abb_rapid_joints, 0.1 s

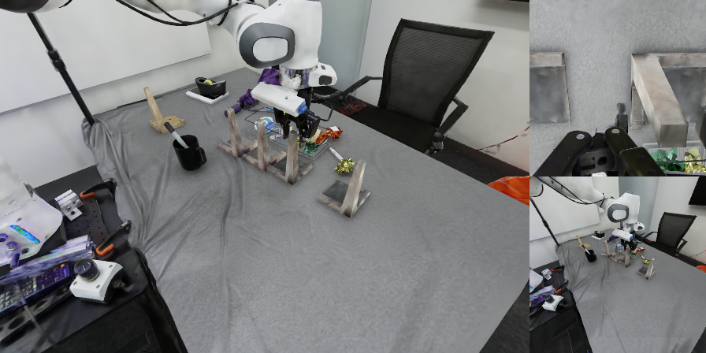R joints -11 43 -11 -82 11 123 -36, 681 -233 166, -1 4 -100, -15 99 4, 56. Camera 263 -713 611, 40 62 -68, 81 -59 -6
MoveAbsJ [-11.2,42.8,-10.8,-81.6,11.1,122.5,-35.8], vmax, fine, tool0;
g_MoveTo 55.6;

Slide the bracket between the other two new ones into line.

MoveAbsJ [-11.1,42.6,-10.9,-82.0,11.2,122.7,-35.9], vmax, fine, tool0;
g_MoveTo 56.2;
